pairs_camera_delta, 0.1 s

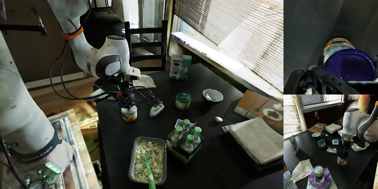R -94 53 758, 0 77 64, -75 -42 51, 84. Camera 641, -1 -76 -65

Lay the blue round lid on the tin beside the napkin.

position x=+5 y=-1 z=+1 rotation rx=+0.3 ry=+0.0 rz=-0.6 grip=-27
